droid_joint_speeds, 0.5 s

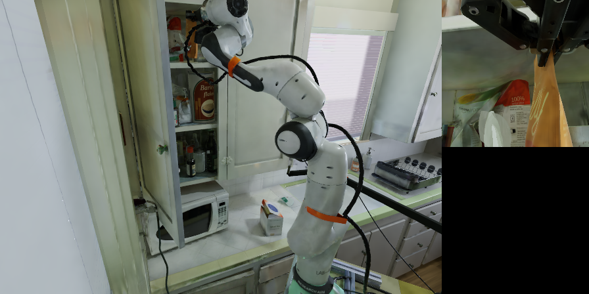R joints -26 3 13 -52 -35 141 30, 603 -202 1123, 82 -57 1, -57 -82 -4, 2. Camera 3 694 983, 44 -82 -37, -88 -47 0

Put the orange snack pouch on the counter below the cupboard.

[0.06, -0.48, -0.11, -0.51, 0.09, 0.04, 0.01, 1.00]
